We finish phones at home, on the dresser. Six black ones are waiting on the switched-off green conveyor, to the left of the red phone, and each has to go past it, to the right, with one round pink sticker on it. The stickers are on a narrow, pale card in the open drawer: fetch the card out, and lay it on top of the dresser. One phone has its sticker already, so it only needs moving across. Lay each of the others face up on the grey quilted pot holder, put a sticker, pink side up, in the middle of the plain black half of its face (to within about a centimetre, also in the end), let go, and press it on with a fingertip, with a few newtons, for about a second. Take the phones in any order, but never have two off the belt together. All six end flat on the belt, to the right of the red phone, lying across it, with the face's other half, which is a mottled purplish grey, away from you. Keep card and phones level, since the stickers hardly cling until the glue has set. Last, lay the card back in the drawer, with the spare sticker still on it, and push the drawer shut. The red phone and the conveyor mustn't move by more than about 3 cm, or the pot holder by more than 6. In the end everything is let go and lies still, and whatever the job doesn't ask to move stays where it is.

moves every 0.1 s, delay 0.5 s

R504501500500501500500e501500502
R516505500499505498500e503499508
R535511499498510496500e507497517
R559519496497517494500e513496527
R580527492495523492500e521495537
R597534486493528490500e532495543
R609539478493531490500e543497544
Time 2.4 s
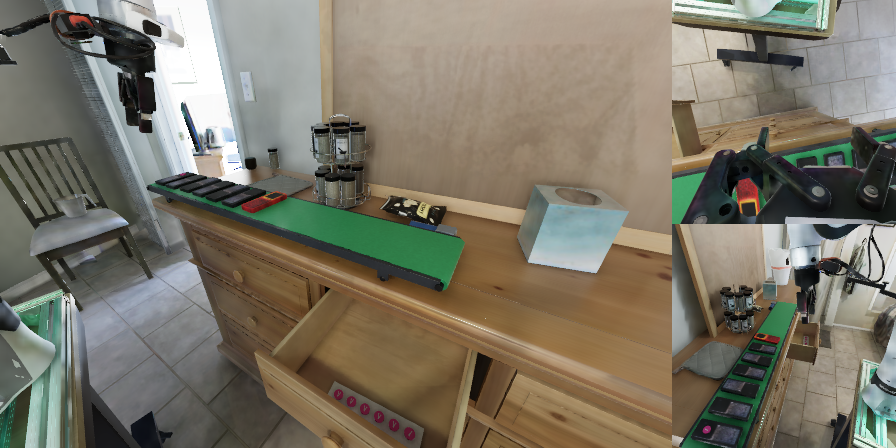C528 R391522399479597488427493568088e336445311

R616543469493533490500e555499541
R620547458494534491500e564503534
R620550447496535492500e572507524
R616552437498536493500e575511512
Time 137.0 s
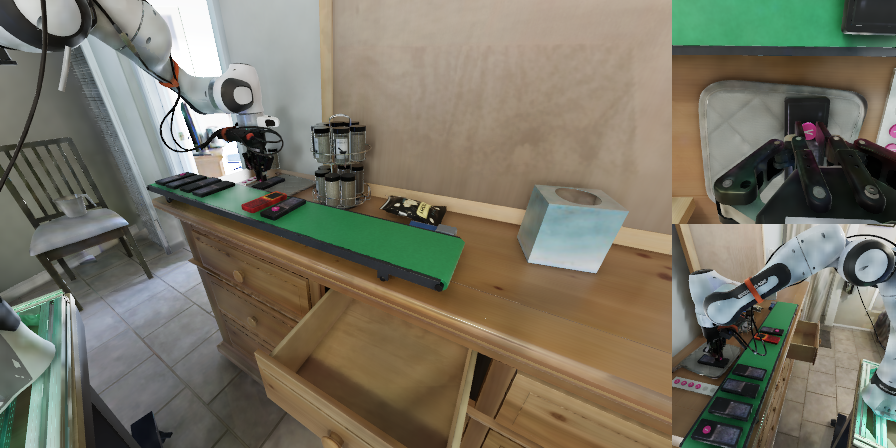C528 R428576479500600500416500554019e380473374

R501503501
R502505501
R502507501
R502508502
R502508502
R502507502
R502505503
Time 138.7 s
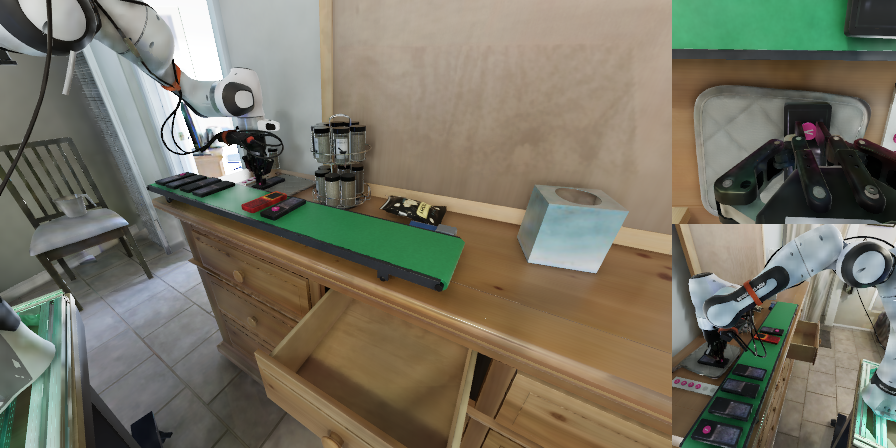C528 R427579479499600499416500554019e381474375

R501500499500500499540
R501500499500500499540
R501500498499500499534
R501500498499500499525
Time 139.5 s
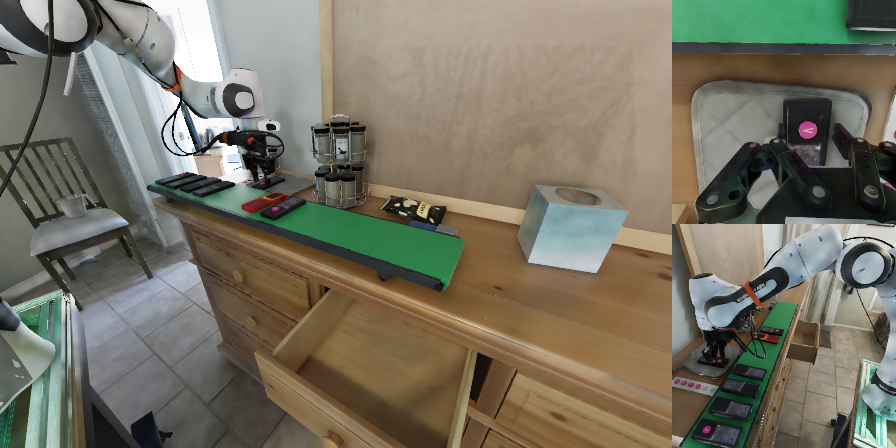C528 R428579479500600500416500554064e381474375

hold
hold
hold
hold
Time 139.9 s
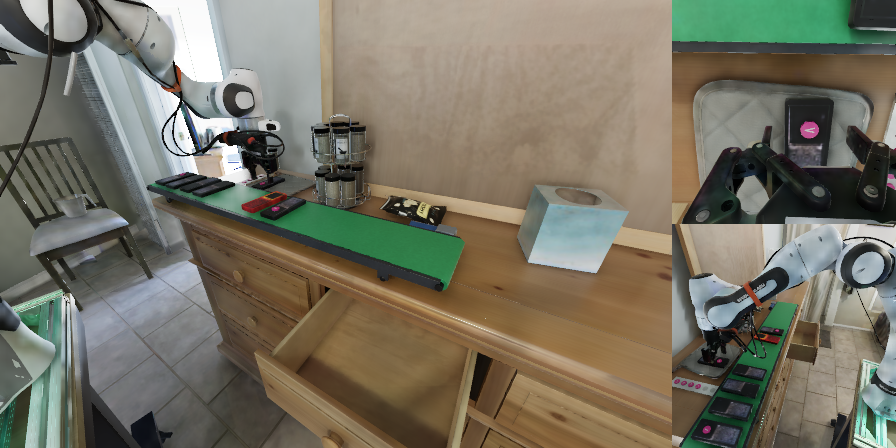C528 R428579479500600500416500554080e381474375

hold
R493498503
R487497507
R484498510
R483498511
R486499511
R490499509
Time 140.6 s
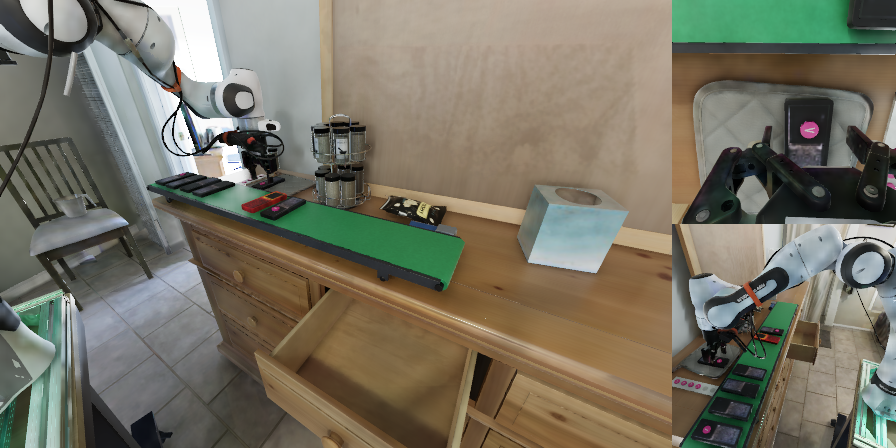C528 R428579479500600500416500554080e381474375

R495499507
R497500507
R497501507
R496501508
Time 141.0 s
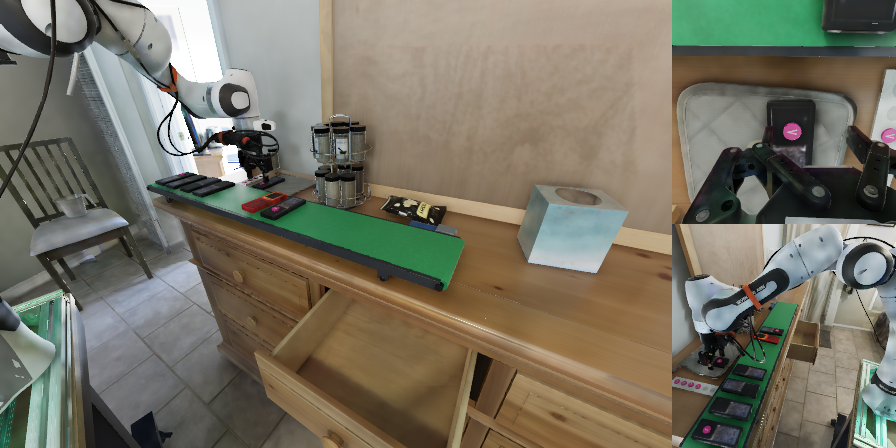C528 R423579482500600500416500554080e379474376

R495502510
R497501509
R499501508
R502500506
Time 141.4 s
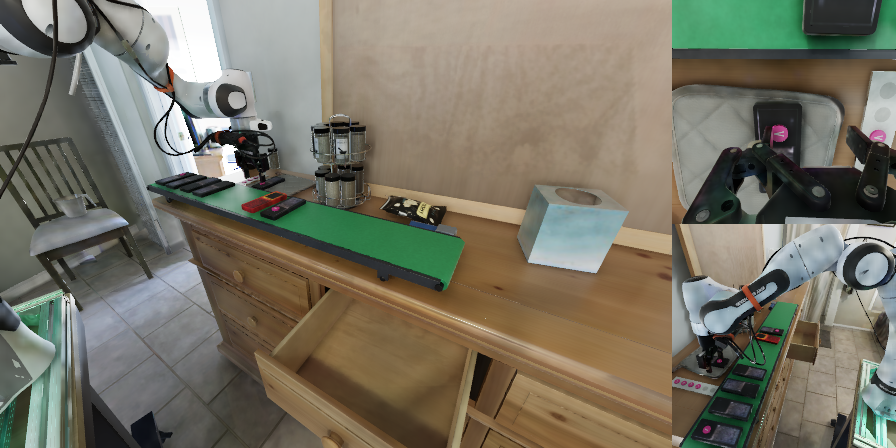C528 R420579483500600500416500554080e378474377

R503500505
R504500505
R504500505
R503500505
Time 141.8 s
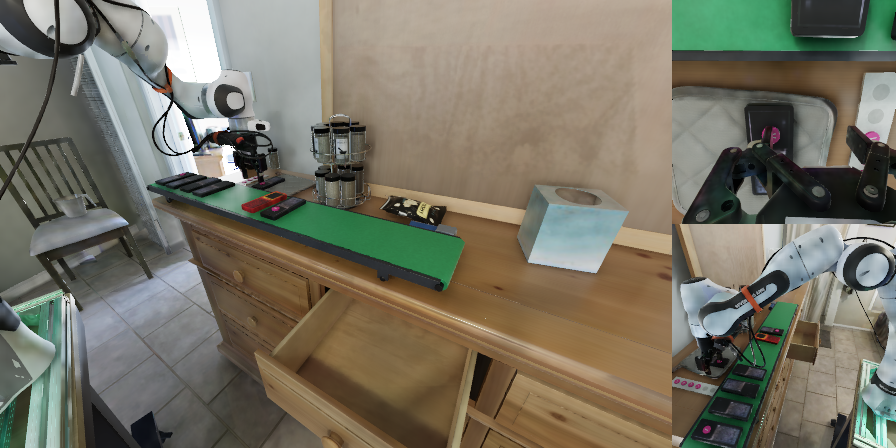C528 R418580484500600500416500554080e378475377

R502500503
hold
hold
R499499498
R499499498
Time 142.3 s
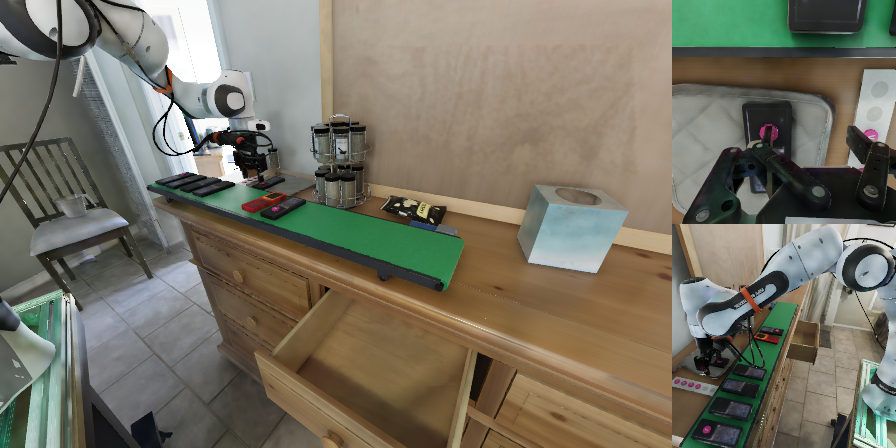C528 R419580485500600501416500554080e378475378

R499499498
R499499498
hold
hold
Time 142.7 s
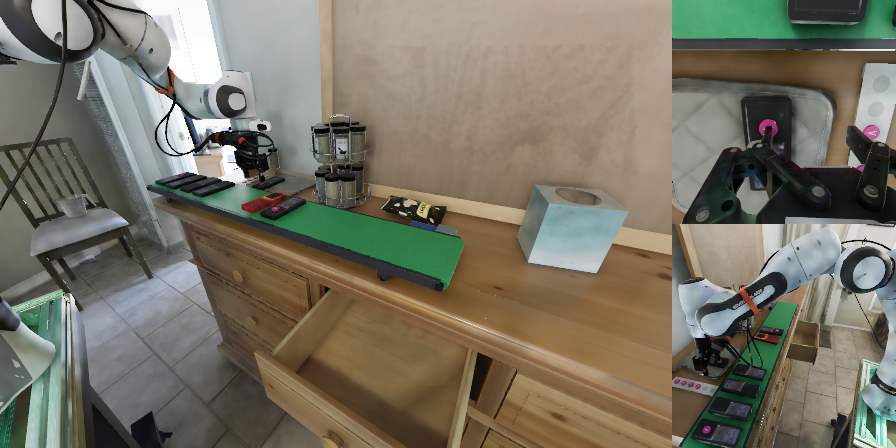C528 R419580486500600501416500554080e378476378

hold
hold
R498501499
R498503499
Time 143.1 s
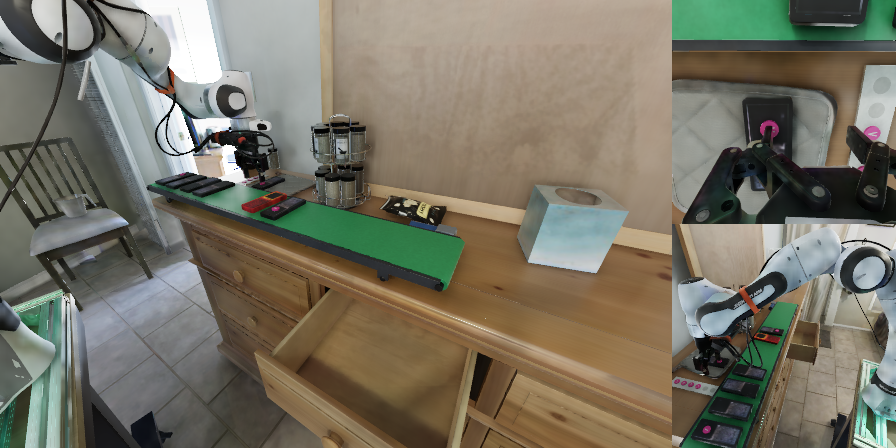C528 R419580486500600500416500554080e378476378

R498505499
R498507498
R498508498
R498509498
R498507498
R499506499
R499504499
R499504499
R499504499
R499504499
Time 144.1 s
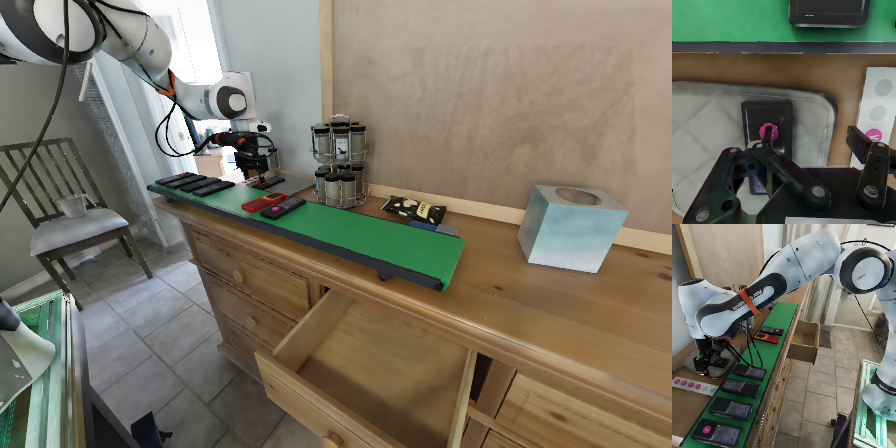C528 R419581485500600499416500554080e378477379

R499504499
R499504500
R499504500
R499503499
R499503499
R498503498
R499503498
R499503498
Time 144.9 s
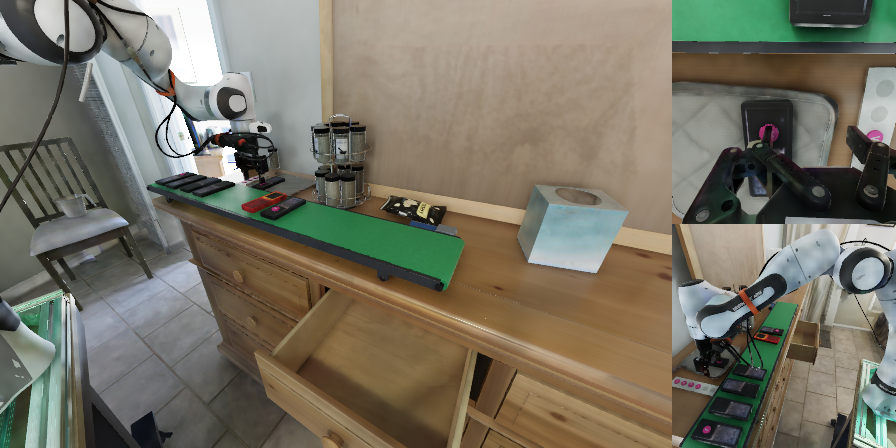C528 R419581486500600500416500554080e378477379

R499503498
R499503498
R499503498
R499489498
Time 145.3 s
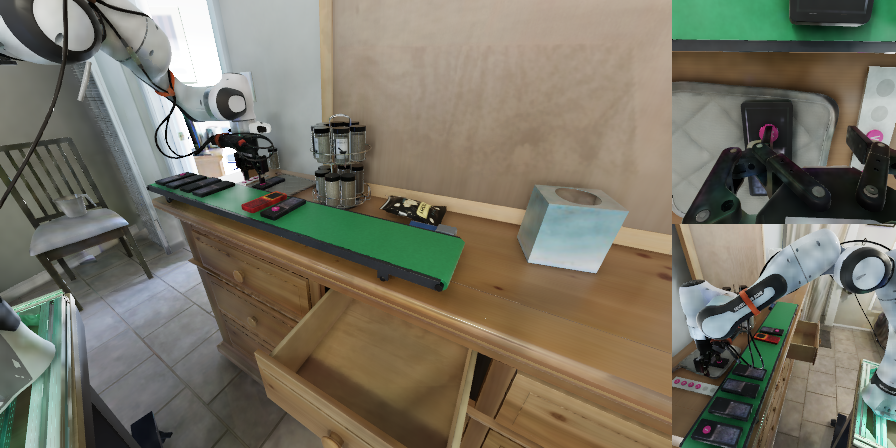C528 R419581486500600500416500554080e378476379

R499476498
R504468498
R510462498
R520467498
R529475499
R534485501
R535493502499497502500
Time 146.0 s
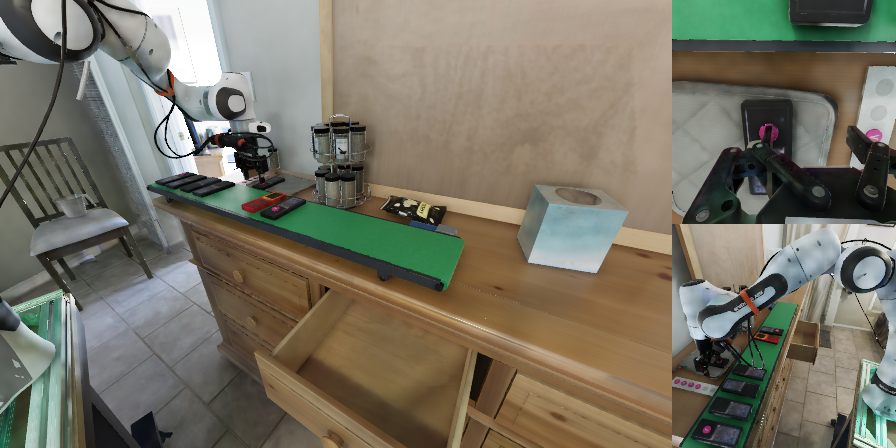C528 R419580486501600501416500554080e378476378

R526496505499497502500
R518502507499497502508
R511506508499497501508
R507503508499497501506
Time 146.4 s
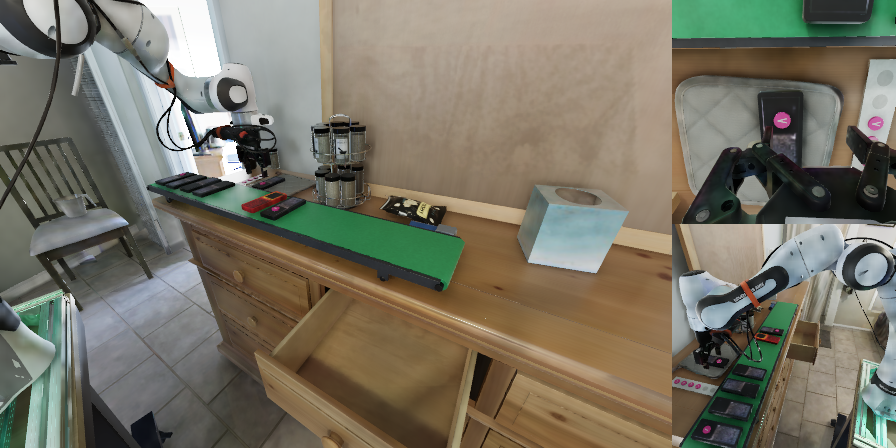C528 R425575484501600501417501556080e379475377

R506502508
R507501509
R507500509
R507499509
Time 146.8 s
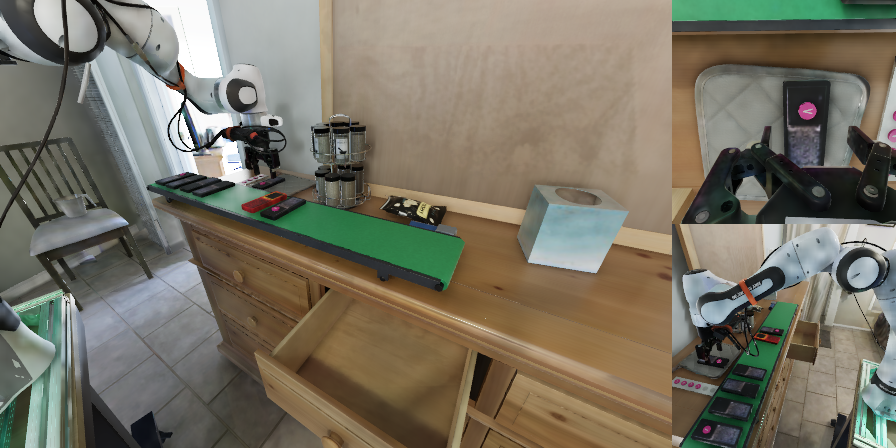C528 R431577484501600500417500556088e382478377

R508499510
R508499510
R508500510
R508498510
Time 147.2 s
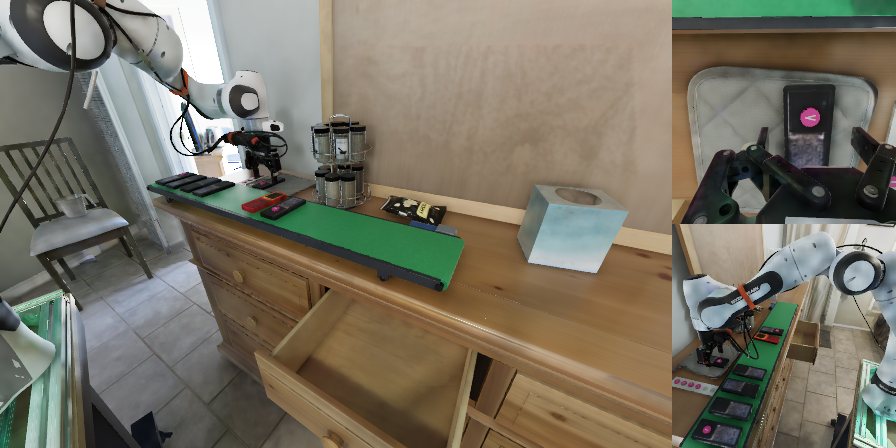C528 R430581483500600499417500555088e383479379

R508496509
R508493509
R508492509
R508491509
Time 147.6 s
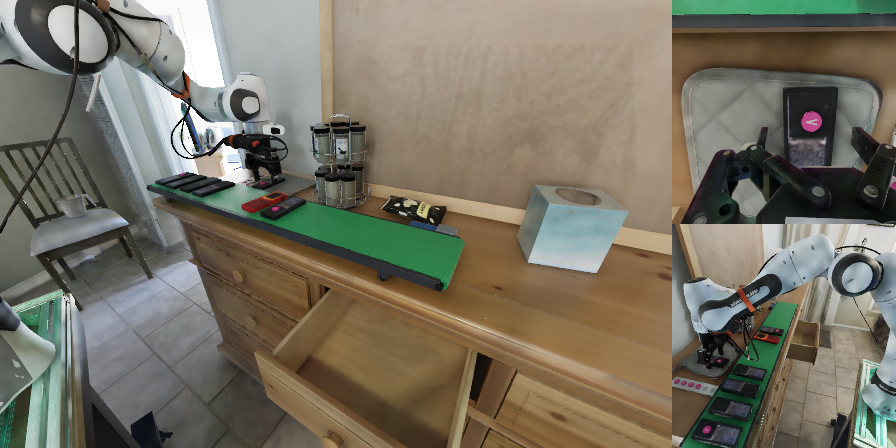C528 R430583483499600499417500555088e383480379

R508491509
R508492508
R506494505
R502497503
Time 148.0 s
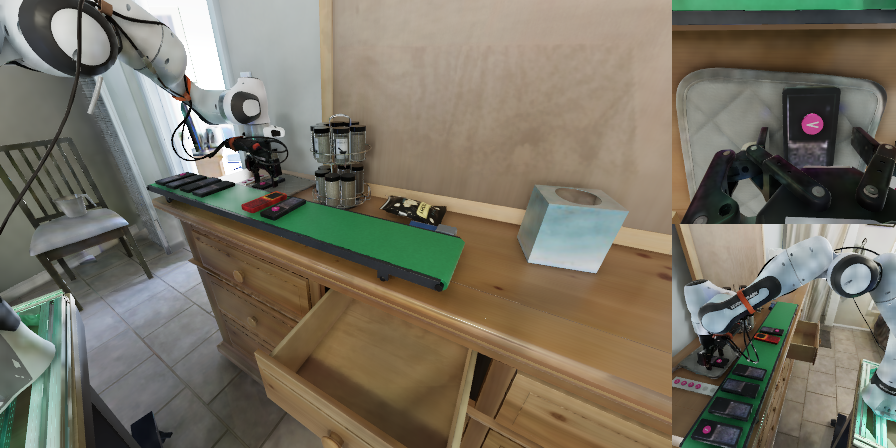C528 R430585483499600499417500555088e383481380

hold
R497499500
R497500499
R498499498
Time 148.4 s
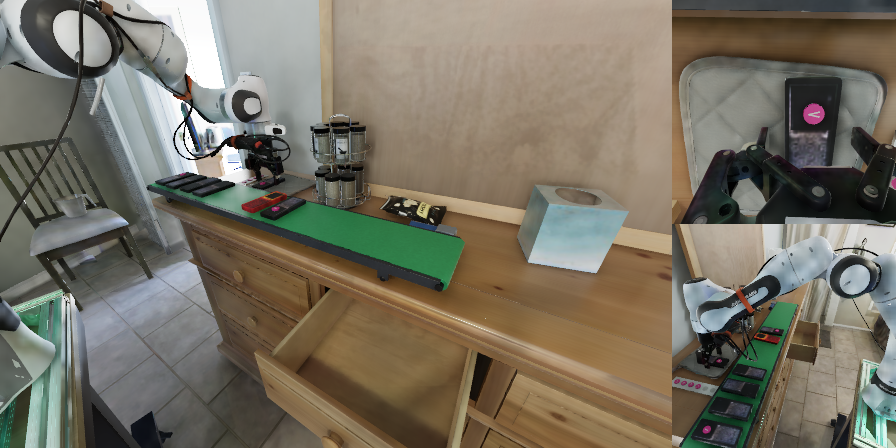C528 R432583485500600501416500554088e383482380

R499499498
hold
hold
hold
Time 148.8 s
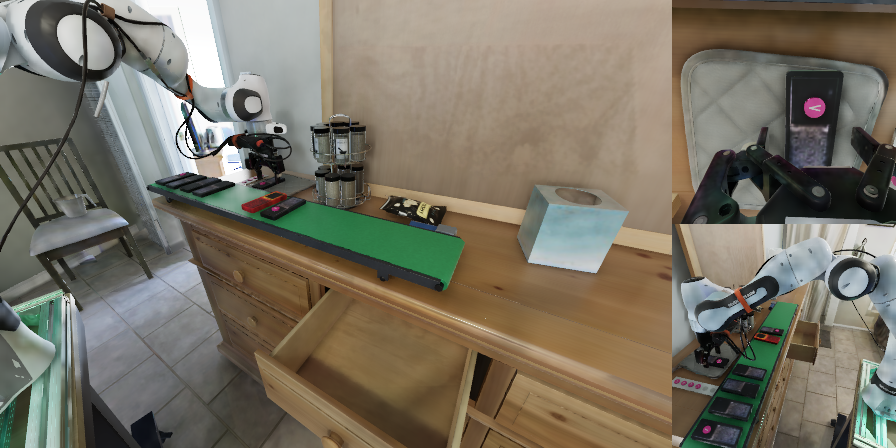C528 R432583486501600500415501553088e383483381

hold
hold
R500499499500500500464
R500499499500500500464
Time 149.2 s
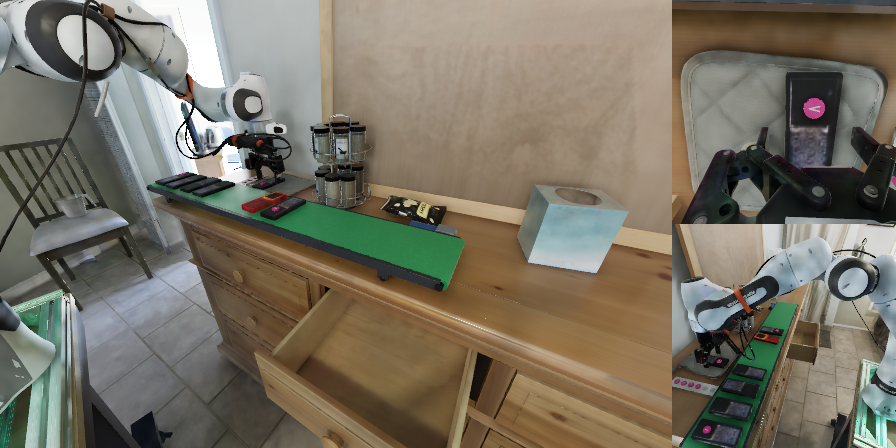C528 R432583486500600500415500553088e383483381

R500499499500500500467
R500499499500500500477
R500499499500500500487
hold
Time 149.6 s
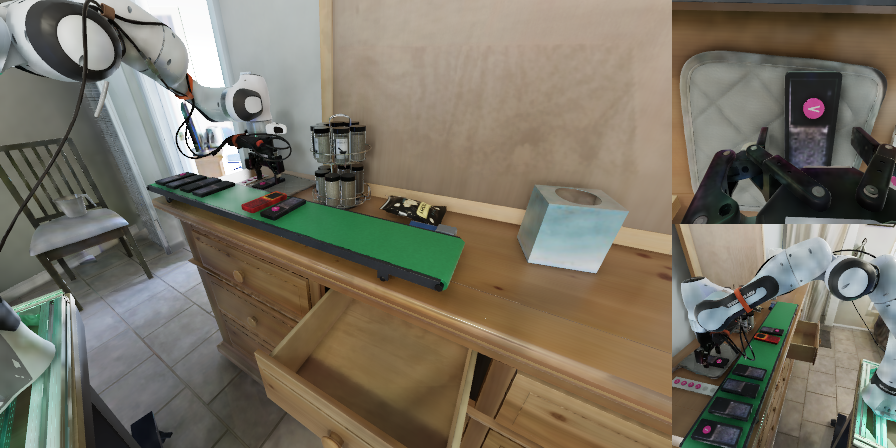C528 R432583486500600500415500553085e383483381

hold
hold
hold
hold
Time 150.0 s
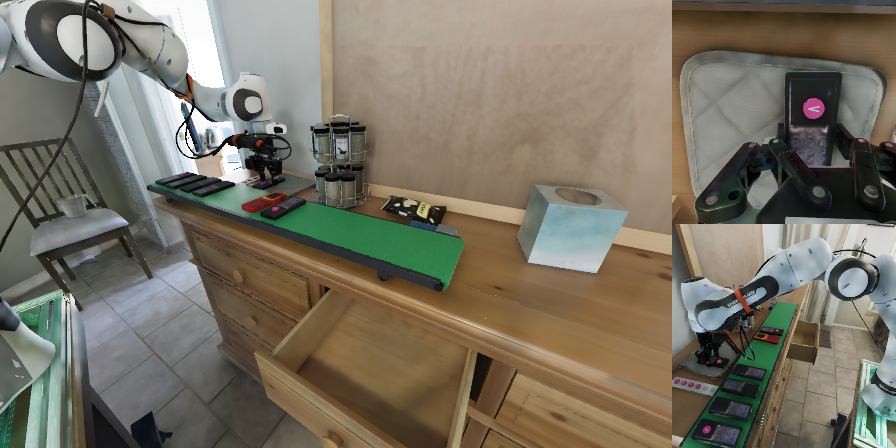C528 R432583486500600500415500553053e383483381

hold
hold
hold
R499500499500500500460
R499501499500500500460
R499501499500500500460
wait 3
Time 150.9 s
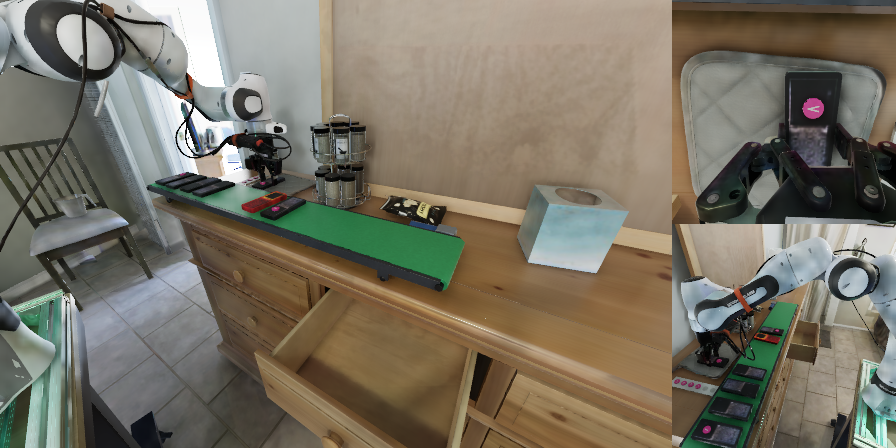C528 R432582486500600500415500553053e383483381

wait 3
R501491500
R501482501
R501467500
R500455499
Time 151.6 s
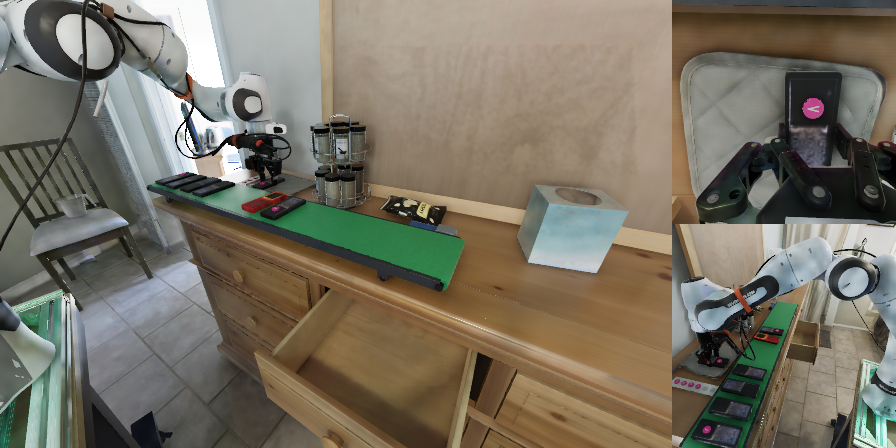C528 R432582485500600500415500553053e383482381

R500451493
R500452487
R500467475
R500481464
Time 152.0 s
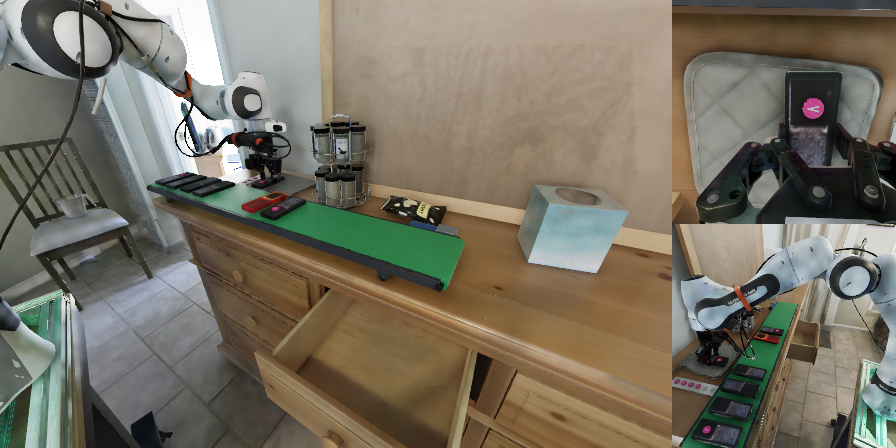C528 R432579486501600500415500553053e383480379

R499494455
R499500451
R498501452
R498501452
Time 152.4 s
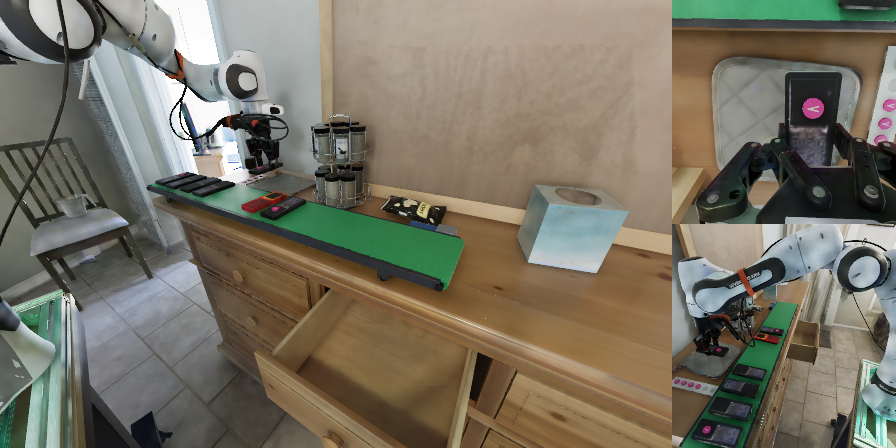C528 R433564483501600500416501554053e381474375

R497500452
R498498452
R498498453
R499497454
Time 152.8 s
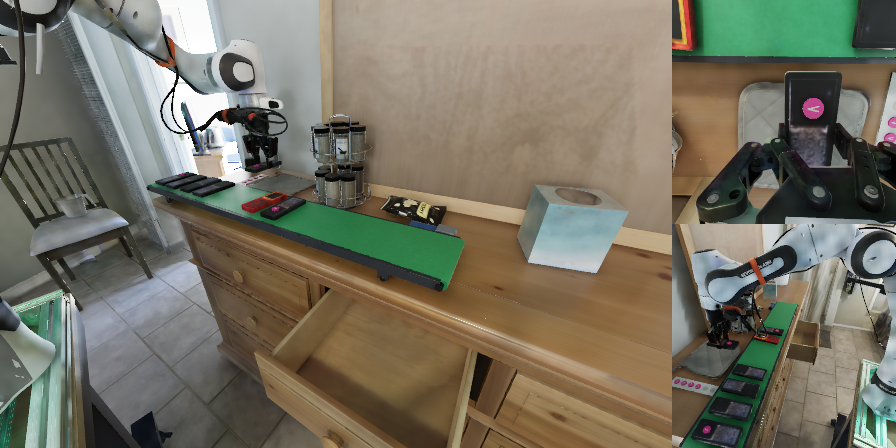C528 R434563469500600498416501554053e379466367

R500497455
R501497455
R504496456503500499490
R507496457503500499490
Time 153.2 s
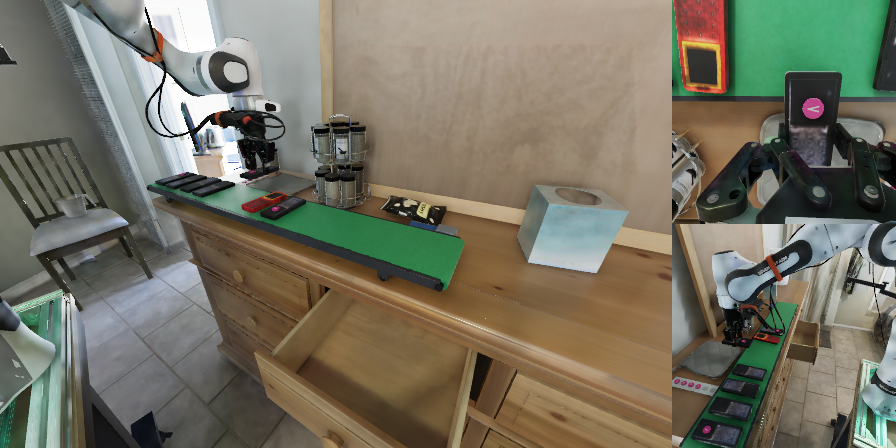C528 R434563456499600498416501554053e376459359

R512496460503500499490
R516496462503500498490
R522496466503499498490
R527496468503499498490
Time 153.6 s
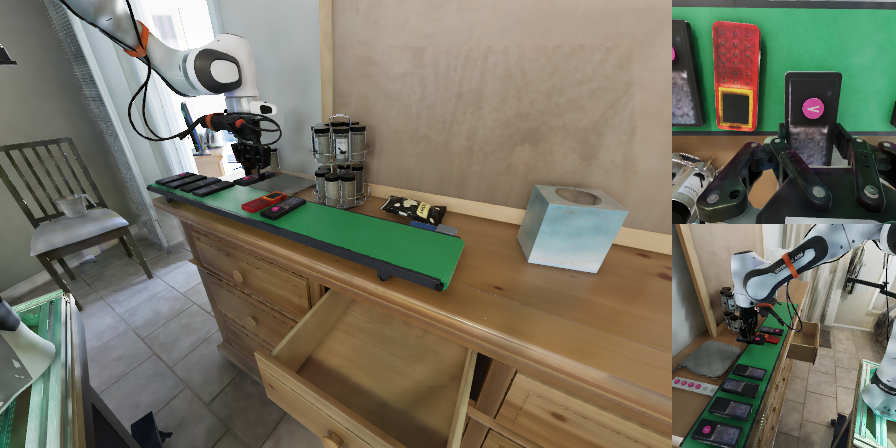C528 R435564439499600497416501554053e372453349

R532496473503499499490
R537496477503499499490
R541497481503499498490
R544497484503499498490
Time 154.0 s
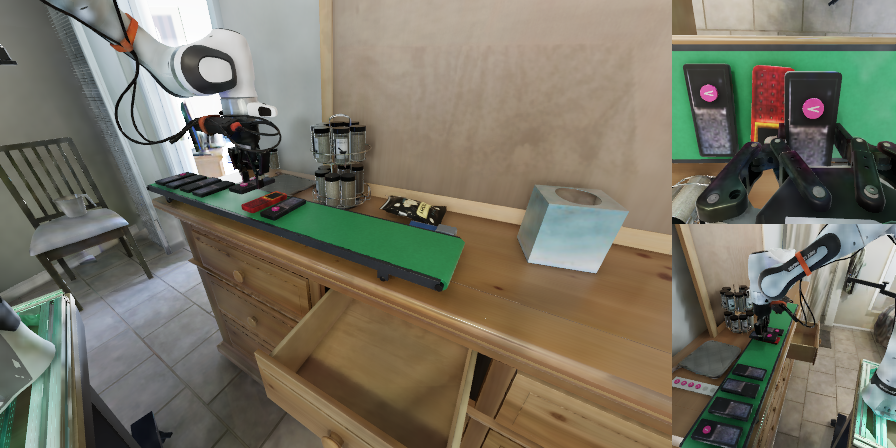C528 R439564425499600497416500555053e369449343

R546497486503499498490
R549497488503499498490
R552498490
R554499491
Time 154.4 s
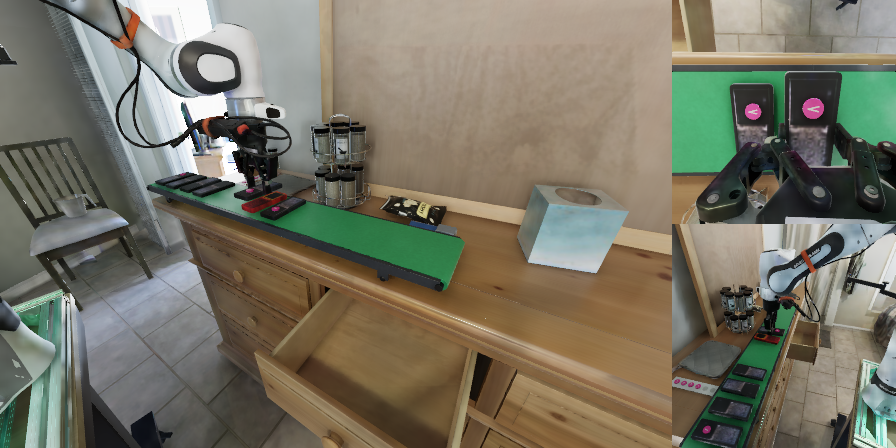C528 R447564414498600497416500554053e369448339

R553502492
R549503495
R543503498
R535508503
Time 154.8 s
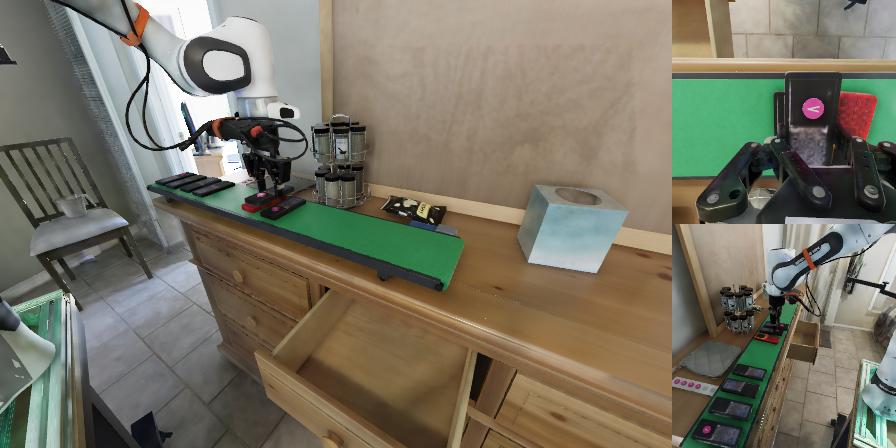C528 R457563405499600499416500554053e371449338

R529510506
R525512508
R524512509
R522509510
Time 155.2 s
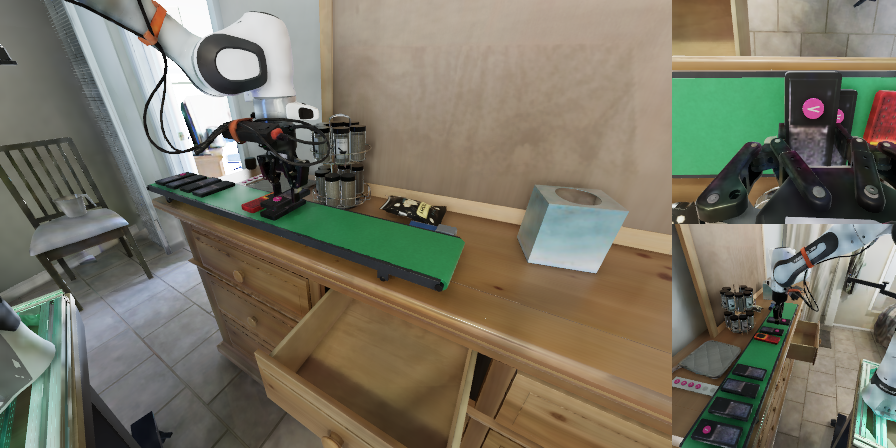C528 R467563399499600499416500555053e375450338

R521508511
R520508512
R519508512
R518509512
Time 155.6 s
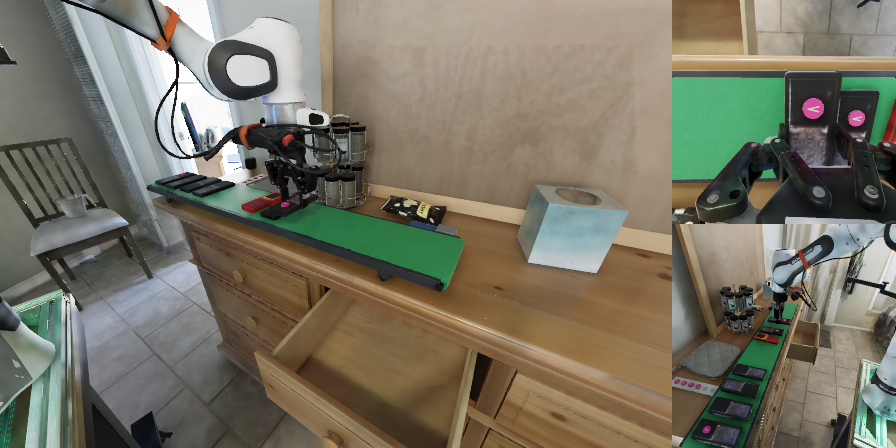C528 R471566397499600499416499554053e378452339

R518507511
R518505511
R517503511
R517501511
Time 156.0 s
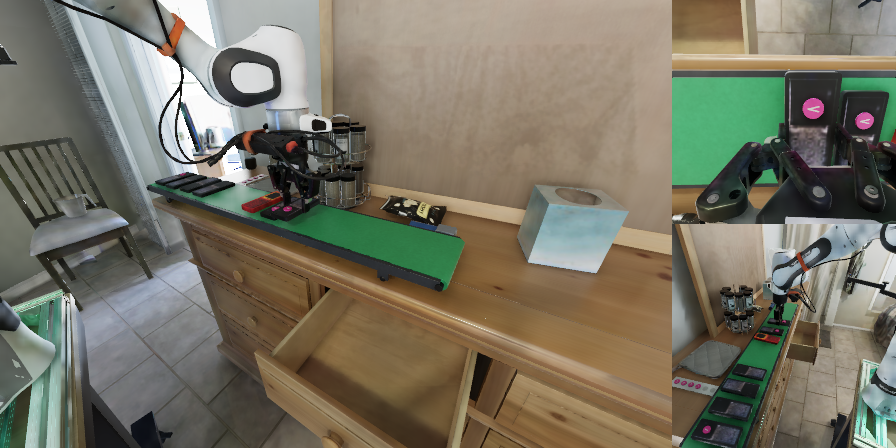C528 R472569397498600499416499554053e380452340

R517501511
R517501511
R515501509
R511502507
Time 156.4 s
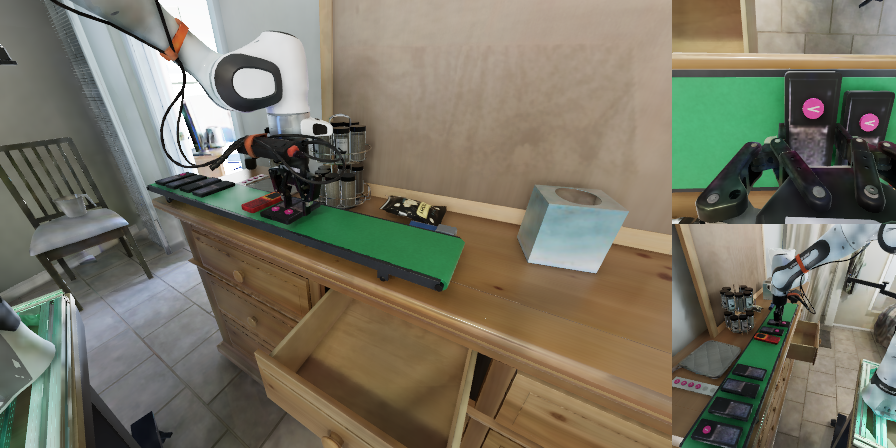C528 R472570397498600499416499554053e381453341

R507501504
R503500502
hold
R498499499
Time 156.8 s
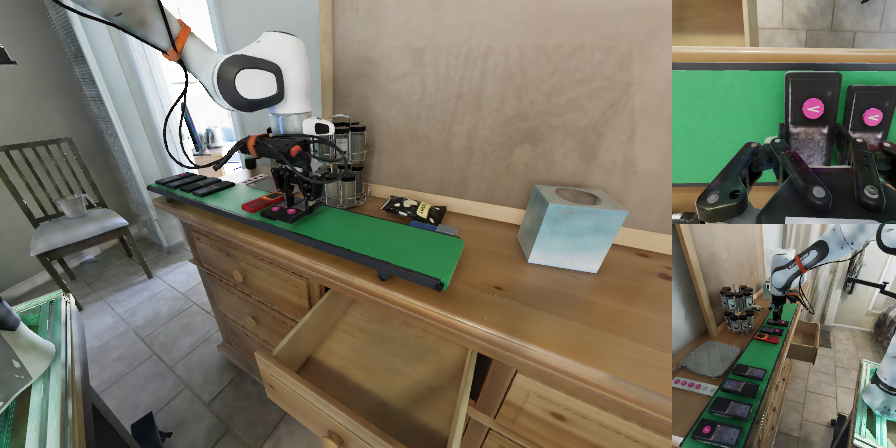C528 R474570398500600500416500554053e381454342

R497499499
R497499499
R497499499
R497499499
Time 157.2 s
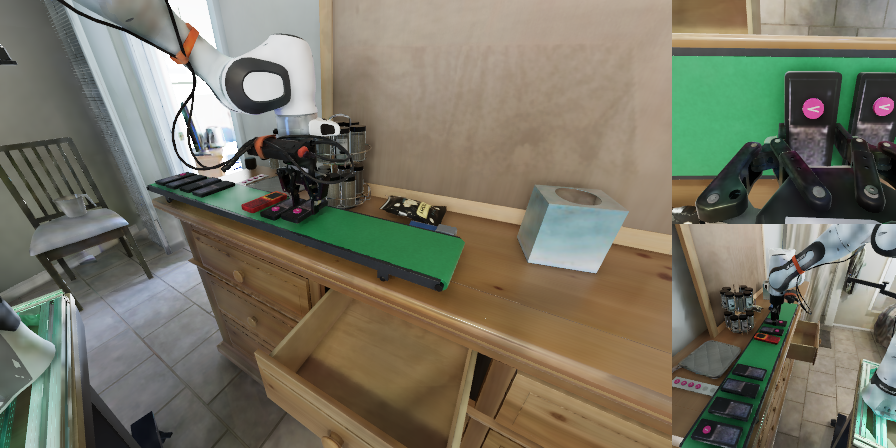C528 R477571400500600500416500554053e383455343

R497499499
R497499499
R497499499
R497502499
R497505499
R498509500
R498511500
R499510501
R501508502
R502507502
R502505502
R502505502500500500514
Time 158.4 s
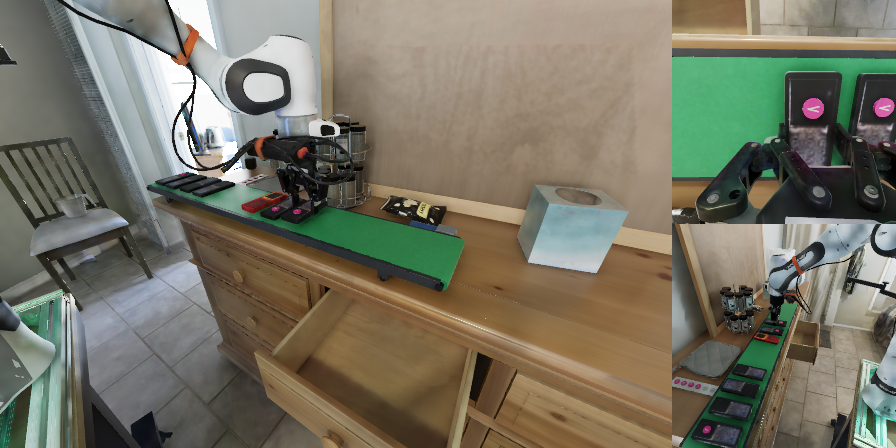C528 R476572400500600500416500554053e384455343

R502505502500500500509
R502505502500500500509
R502504502
R501502502
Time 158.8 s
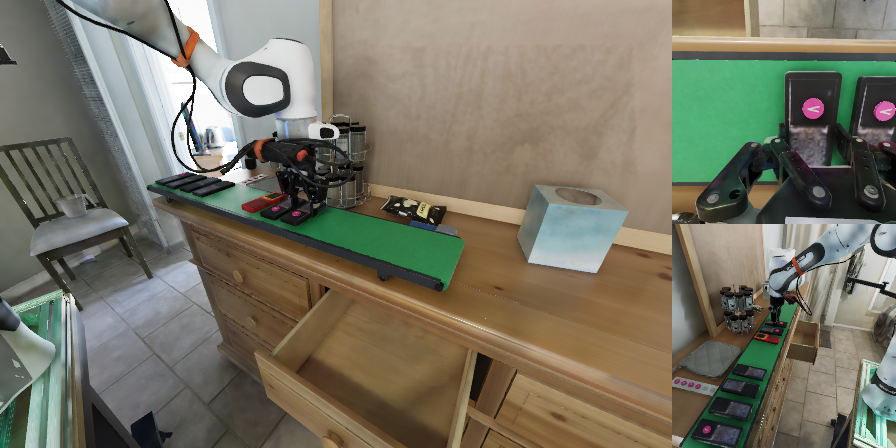C528 R476573400499600500416500554053e384455343

hold
R501499502
R501498502
R501498501
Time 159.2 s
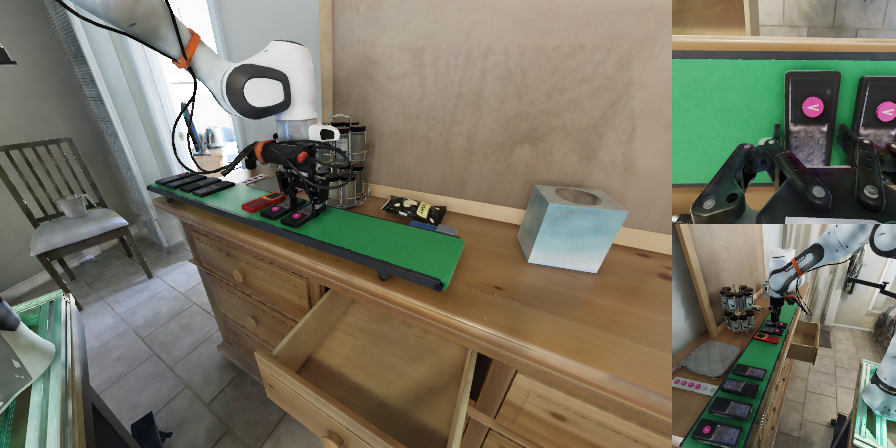C528 R476574400500600500416500554062e384455344

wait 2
R500491500
R499484500
R494473502
R487463503
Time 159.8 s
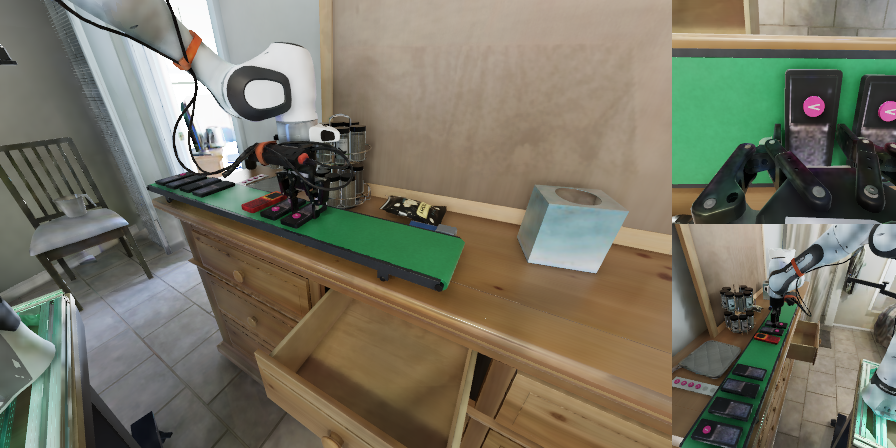C528 R476574400500600500416500554062e384456344

R474467509
R464473514
R456484518
R452493518498503501500
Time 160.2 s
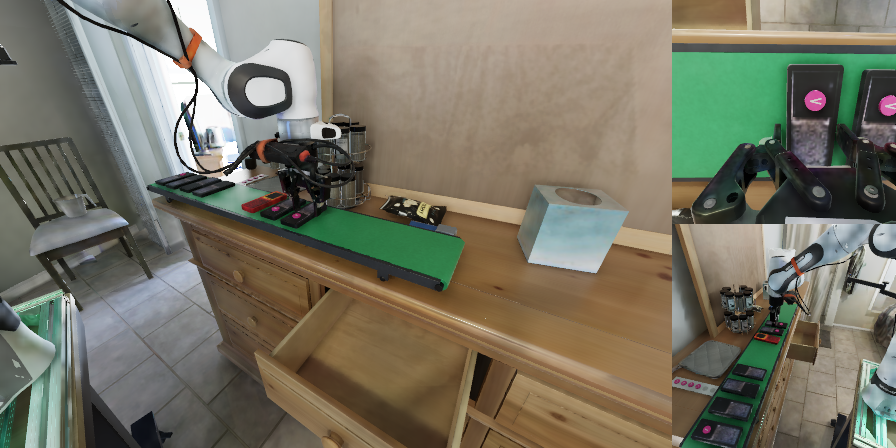C528 R478572401501600501416500554062e384455343

R450498516498503501500
R451499514498503500500
R453498513498503500500
R454497514498503499500
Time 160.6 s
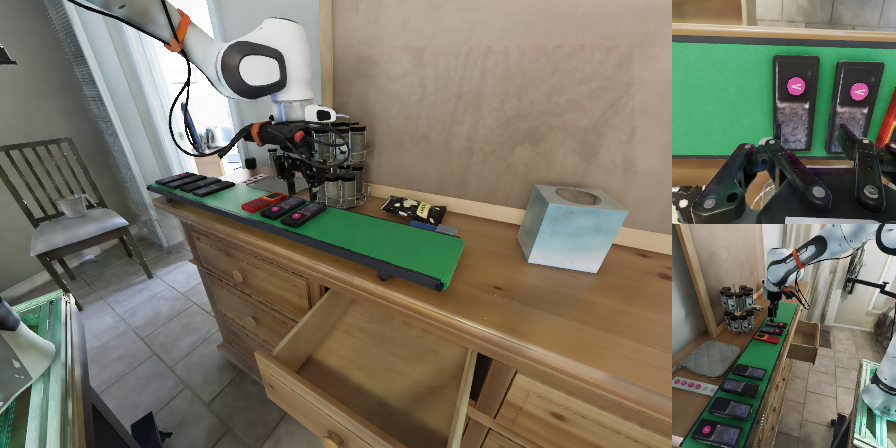C528 R472563407500600502415499552062e380453342

R455497514498503498500
R456497514498503498500
R457497514498503497500
R459497513498503497500
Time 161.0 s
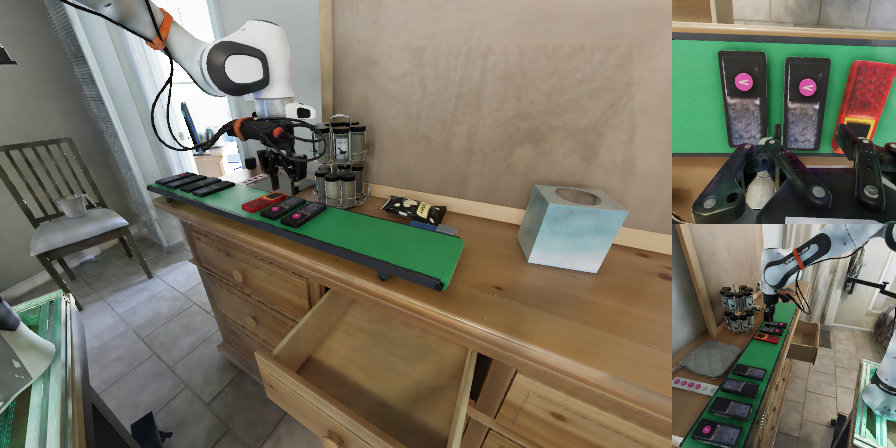C528 R459564415498600501415498552062e375451343

R460498513498503497500
R461498513498503497500
R461498513498503497500
R461498513498502496500
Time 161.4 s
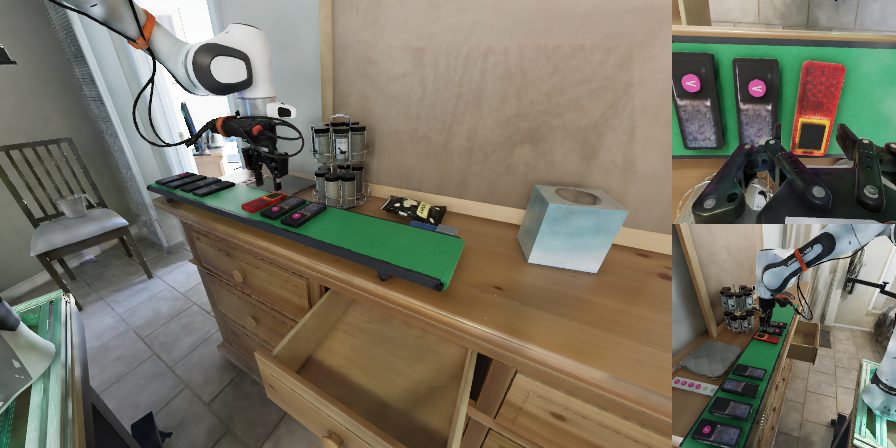C528 R447563423497600501415497553062e372450343

R462498513498502496500
R462498513498502496500
R463499513499503496500
R463499513499503496500
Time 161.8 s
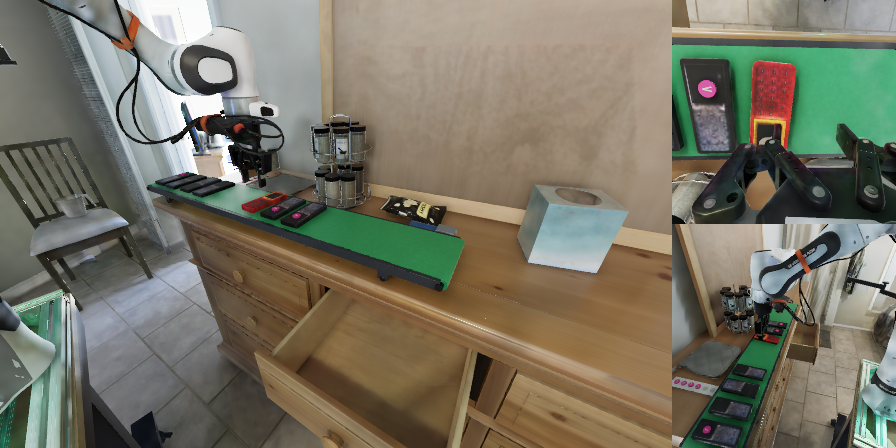C528 R435563430496600501415496553062e368449343

R464499513499503496500
R464498513498502496500
R464498514498502496500
R465498515498502496500
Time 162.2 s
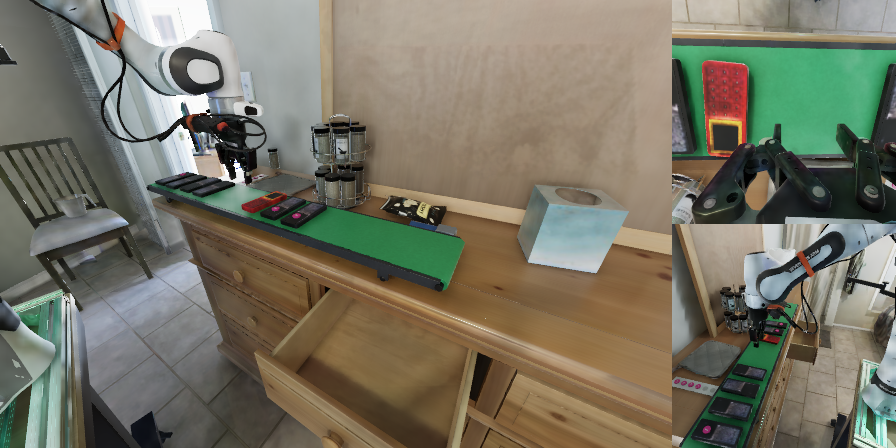C528 R423563438496600501415496553062e366449344

R468499514498503496500
R473499513498503496500
R480499511499503496500
R487504508499502496500
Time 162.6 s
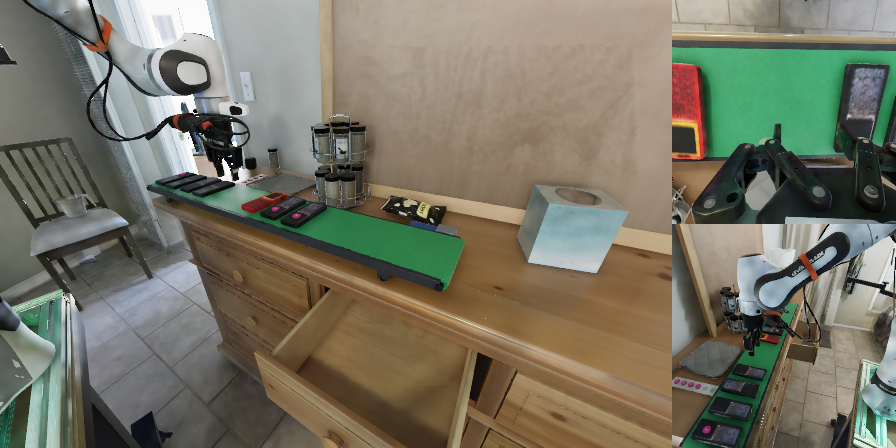C528 R411563445496600501415496553062e363449346

R492508506499502497500
R496511504498502497500
R498512503498502497500
R499510503498502497500
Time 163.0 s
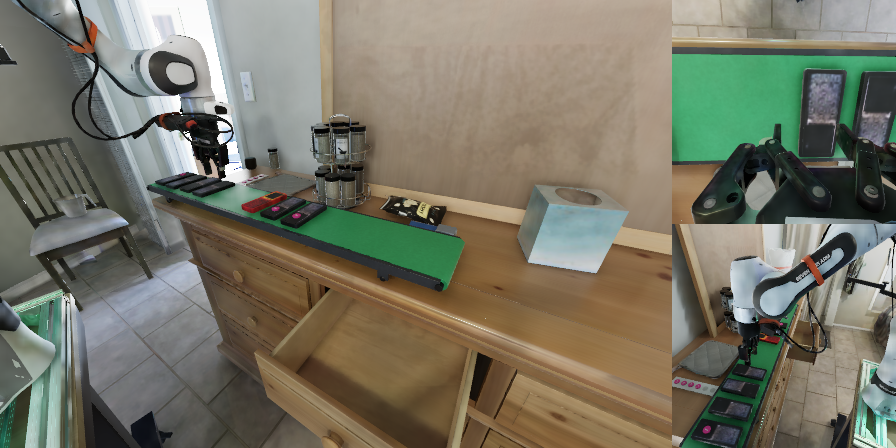C528 R400563450497600501416497554062e362449347

R501510502499502496505
R502510501499502496505
R503510500499502496500
R503511498499502497500
